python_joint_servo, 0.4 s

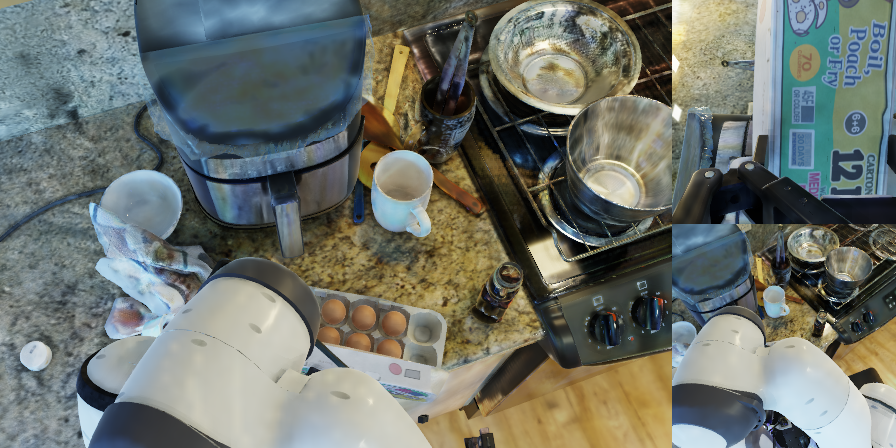R joints 38 43 32 -153 -84 66 102, 284 128 85, 89 -46 5, 4 -3 -100, 83. Camera 57 113 1070, 42 -1 -91, -3 -100 0
arm.servo_j([0.671, 0.757, 0.566, -2.676, -1.461, 1.149, 1.776])
arm.gripper.move(0.083)

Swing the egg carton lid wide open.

arm.servo_j([0.701, 0.776, 0.555, -2.658, -1.455, 1.131, 1.803])
arm.gripper.move(0.069)
